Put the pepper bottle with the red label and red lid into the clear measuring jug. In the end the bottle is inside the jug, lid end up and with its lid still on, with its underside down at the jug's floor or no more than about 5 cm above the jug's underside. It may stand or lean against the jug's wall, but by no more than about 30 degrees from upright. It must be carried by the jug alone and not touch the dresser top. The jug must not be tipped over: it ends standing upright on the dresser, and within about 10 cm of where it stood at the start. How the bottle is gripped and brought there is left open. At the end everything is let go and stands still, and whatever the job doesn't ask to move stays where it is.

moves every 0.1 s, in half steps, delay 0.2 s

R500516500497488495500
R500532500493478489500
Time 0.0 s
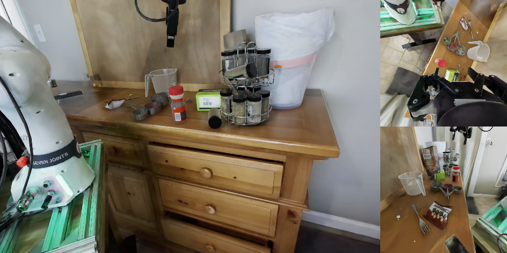C528 R484520435477594526494472596087e391439370

R498562500487460480500
R499586502483448471500
R499604504480440468500
R497610503480436466500
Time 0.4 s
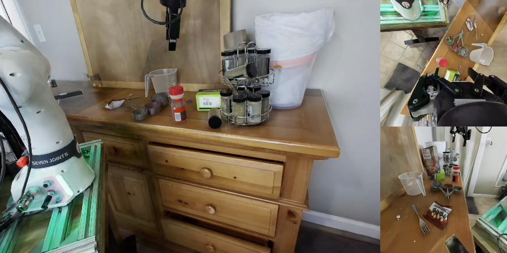C528 R484524435479596520482476595087e391439370

R498602500482438467500
R498594499484442469500
R499572496488454476500
R501552496491464481500
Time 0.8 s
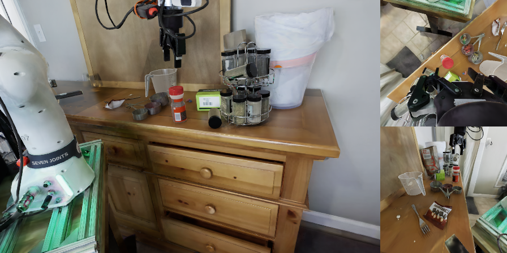C528 R483540436490599506451490587087e392439371

R503528497495478487500
R506512499498486490500
R506504499499492494500
R504500501499494494500
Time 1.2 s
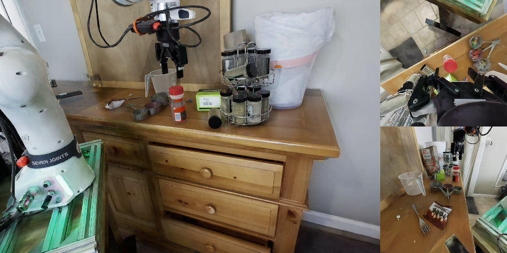C528 R483548436497600500437498578087e392438372

R504500501499496494500
R504500501499496494500
hold
hold
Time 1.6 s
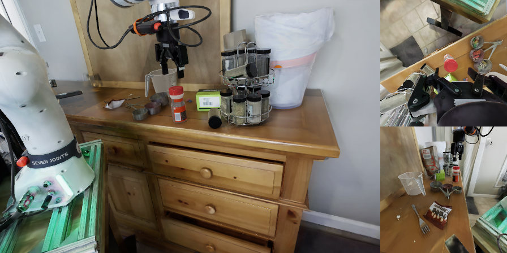C528 R483548436499600500436499576087e392438372

hold
hold
hold
hold
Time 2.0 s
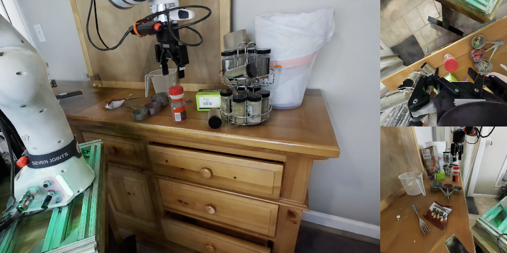C528 R483548436500600499435501576087e392438372

R500514498
R502530500
R504554499
R506574501
R509576502
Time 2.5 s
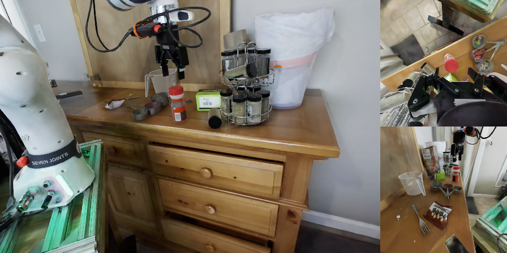C528 R483550435501600500435501576087e392438372

R507570503
R507554504499502504488
R507540504500502502488
R507524503500502502490
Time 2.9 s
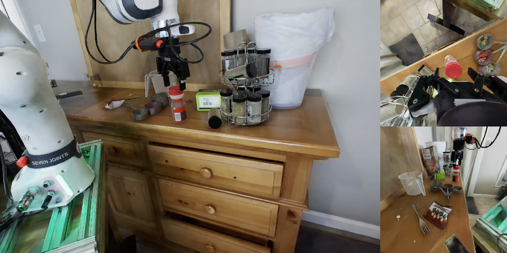C528 R483560435501600500434501575086e396438375

R507514503
R506508501
R506504501
R506504501
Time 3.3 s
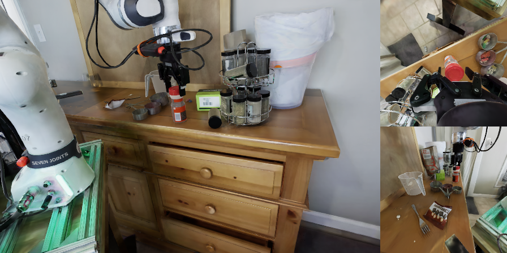C528 R484563435501600500434501575075e399438376

R506504501
R506504501
R506504501
R507502503
R505500503
R505498503
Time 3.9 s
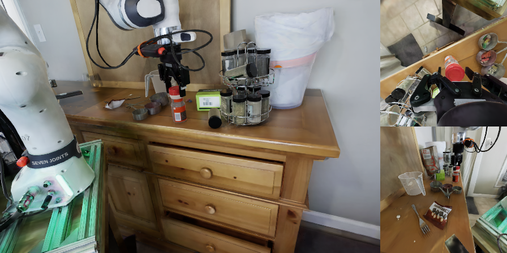C528 R484564435500600500434500575075e400438376

hold
hold
hold
hold
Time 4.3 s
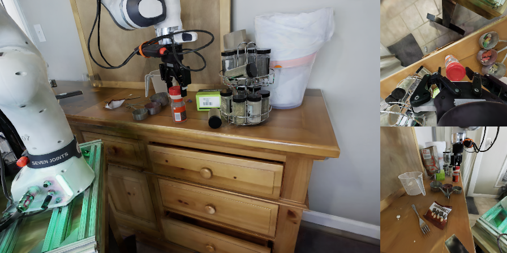C528 R485564436500600500435500576075e400438377

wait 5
R496500501500502500460
R496500501500502500460
R496500499500500500460
R498500499500500500460
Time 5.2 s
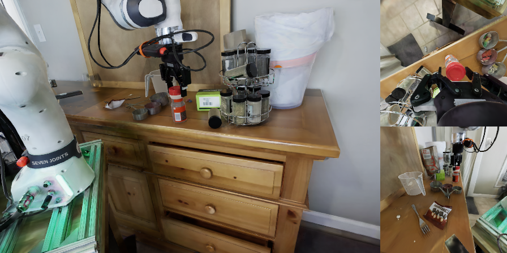C528 R485564436500600500435500576068e400438377

R498500499500500500460
R498500499500500500460
R498500499500500500460
hold
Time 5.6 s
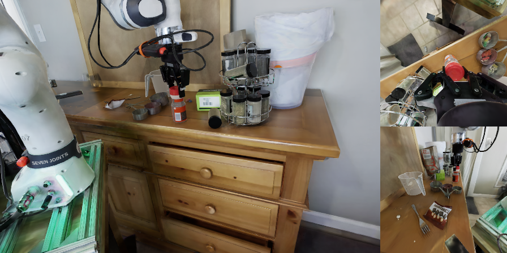C528 R485564436500600500435500576053e400438377

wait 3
R498482499
R498464499
R498426499
R499392502
R498362519
R495348532
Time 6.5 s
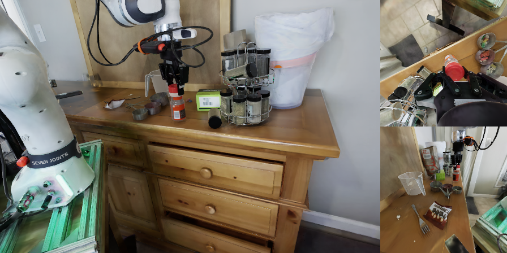C528 R484560435500600499435501576053e398438375

R485354559
R477366584
R467396613
R464422632
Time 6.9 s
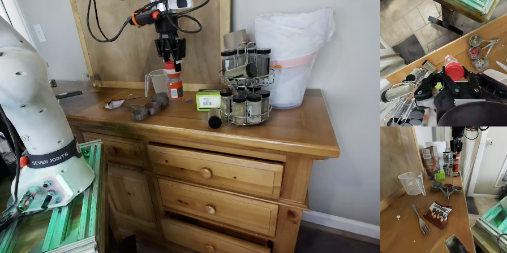C528 R483539439502600499435502576053e390439372

R465452646
R467476654499500506490
R470492657500502508490
R472500661500502508490
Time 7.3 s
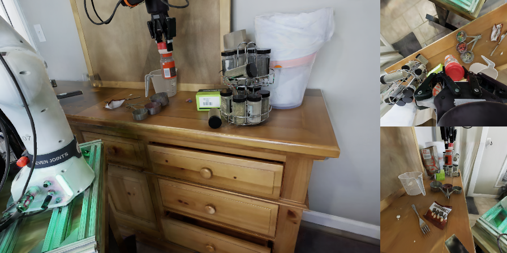C528 R477526456504600500435503576053e390439374

R472502661500502508490
R474502660499500506490
R476500660497500505490
R478500659
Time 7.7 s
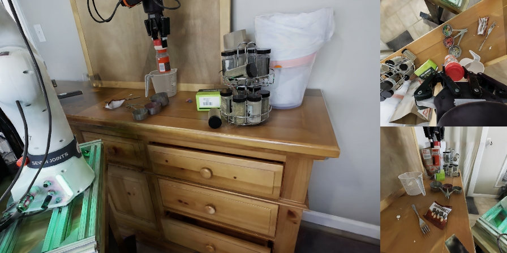C528 R469526478502600501435500576053e399438382

R483502652
R485506645
R494516621
R501524598
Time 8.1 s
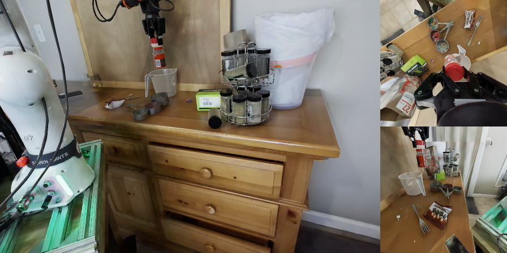C528 R463526500501600501435500576053e410440392

R507526566
R512526542
R514516523
R514508515
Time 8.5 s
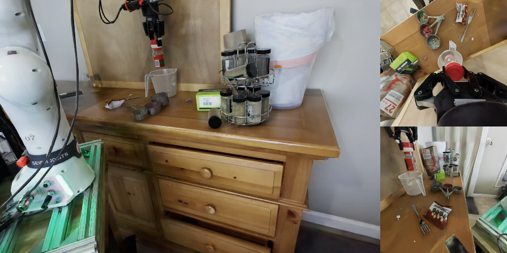C528 R460529513500600501435499576053e418444401

R513502511
R513500509
R513502509
R512502507
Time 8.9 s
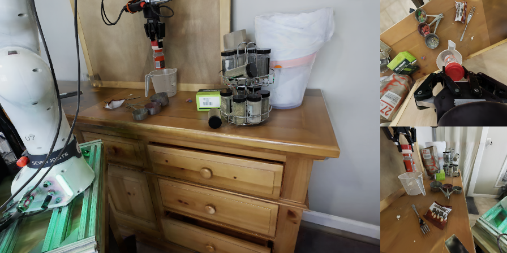C528 R460530514499600501435499576053e420445402

R510504508
R508504506
R505502503
hold
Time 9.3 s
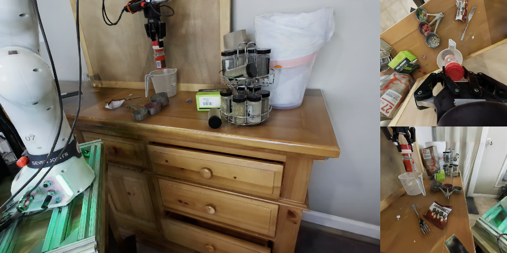C528 R461530515500600500435500576053e421445403

hold
hold
hold
hold
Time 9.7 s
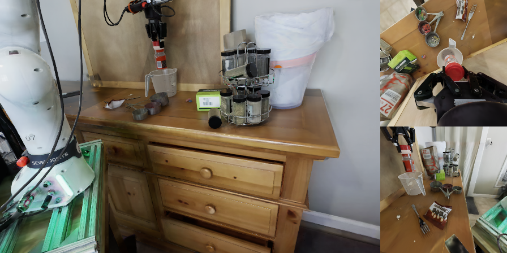C528 R462531515500600499435500576053e422446404

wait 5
R501518498
R502536500
R504568501
R506596507
R505618513
R503628514
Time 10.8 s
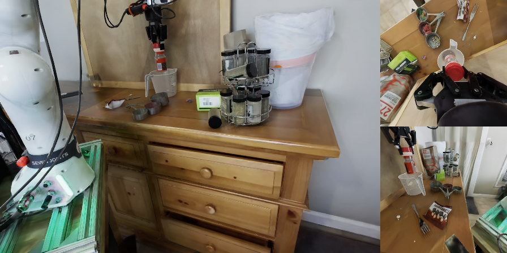C528 R462534514500600498435501576052e422446405

R503616514
R501600512
R501576512
R501560512506500499490
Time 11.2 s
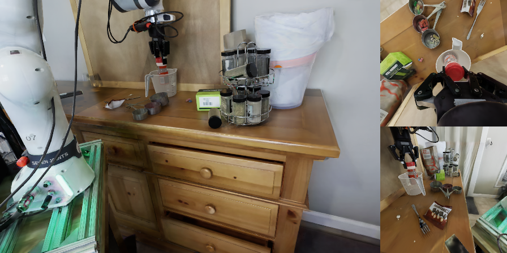C528 R463551514500600497435502576052e426449408

R501544512506500499490
R501536512506500499490
R500528510506502499490
R500522510506502499490
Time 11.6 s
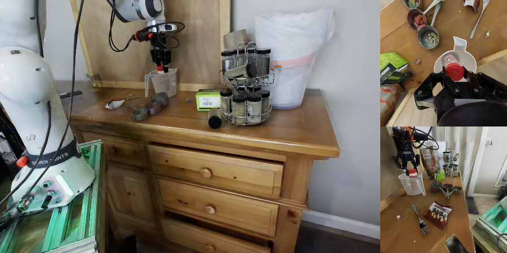C528 R463559515499600497435502576052e428450410

R500516510506502499490
R500514510
R500512510
R500512510
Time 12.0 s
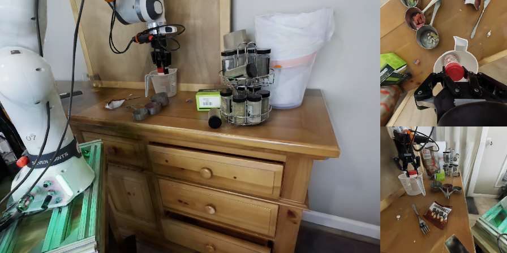C528 R463561515499600497435501576052e428451411

R500510508
R501508504
R500504502
hold
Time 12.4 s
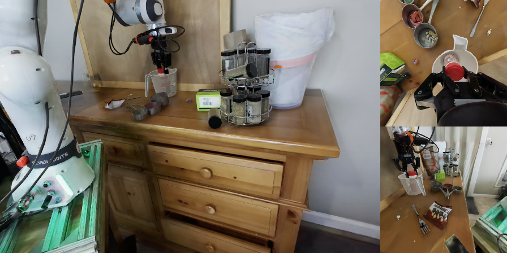C528 R463562516500600499435500576052e428451411

hold
hold
hold
R500498500500500500518
R500498500500500500518
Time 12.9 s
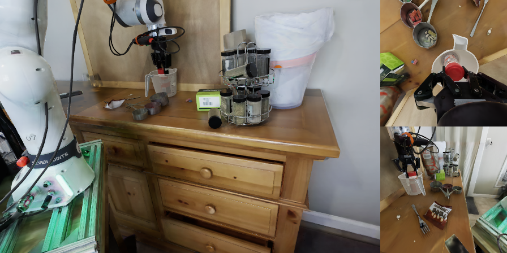C528 R463563516500600500435500576052e429451411

R500496500500500500518
R500496500500500500512
R500484500
R500472500
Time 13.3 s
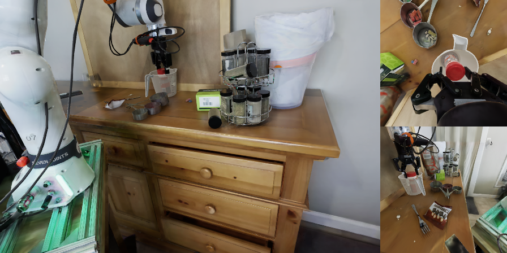C528 R463563516500600500435500576069e429451411

R500438498
R499408494
R489380478496498501517
R479362464497498505517
